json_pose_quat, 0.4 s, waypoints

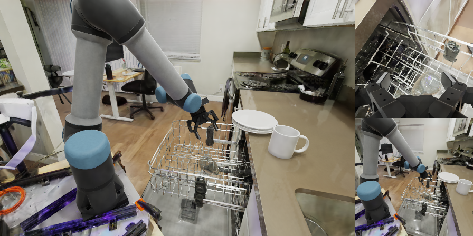R 492 -17 -20, 7 -60 -80, -90 30 -31, 85. Camera -33 -489 405, 53 72 -44, 81 -59 0
{"arm": {"position": [0.492, -0.017, -0.020], "rotation": [0.140, 0.520, -0.793, 0.285], "gripper": 0.085}}

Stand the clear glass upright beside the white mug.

{"arm": {"position": [0.517, 0.024, -0.130], "rotation": [0.322, 0.276, -0.855, 0.298]}}
